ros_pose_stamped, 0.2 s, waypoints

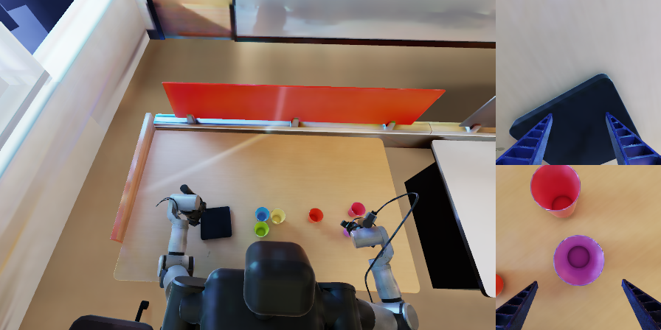R 310 -479 126, 33 -24 -91, -59 -81 0, 102. L 375 301 52, 5 -6 -100, 93 -35 7, 64. Camera 48 41 1337, 45 2 -89, 4 -100 0
right_pose: {position: {x: 0.3103, y: -0.4787, z: 0.1263}, orientation: {x: 0.929, y: -0.305, z: 0.197, w: 0.066}}
right_gripper: {position: 0.1020}
left_pose: {position: {x: 0.3747, y: 0.3014, z: 0.0518}, orientation: {x: 0.822, y: 0.569, z: 0.002, w: 0.040}}
left_gripper: {position: 0.0642}

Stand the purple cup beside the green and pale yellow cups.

right_pose: {position: {x: 0.3101, y: -0.4788, z: 0.1274}, orientation: {x: 0.929, y: -0.306, z: 0.198, w: 0.066}}
right_gripper: {position: 0.1032}
left_pose: {position: {x: 0.3535, y: 0.3262, z: 0.0548}, orientation: {x: 0.726, y: 0.684, z: -0.035, w: 0.055}}
left_gripper: {position: 0.0644}
